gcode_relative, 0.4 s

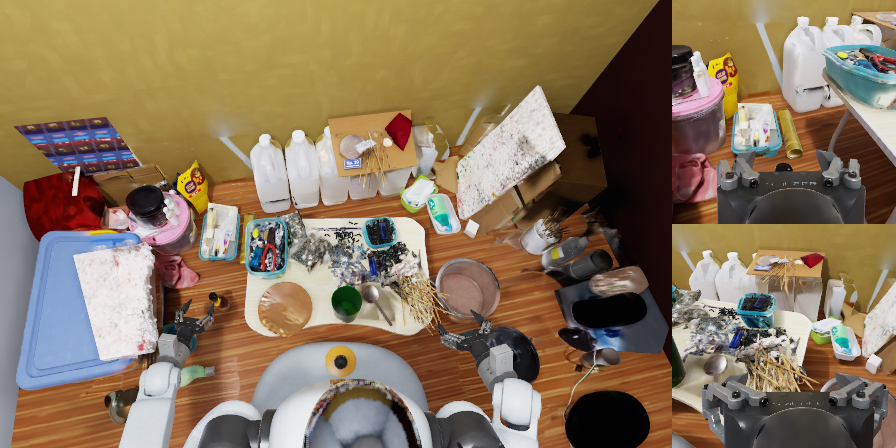R 299 -321 459, 78 22 -59, 27 -96 1, 102. L 379 450 285, 86 -12 -50, -14 -99 1, 74. Camera 46 39 1593, 43 -2 -90, 0 -100 2

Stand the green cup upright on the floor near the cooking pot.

T2 G91 G1 X-6.6 Y1.3 Z14.9 A0.0 B0.0 C0.0 S75.5
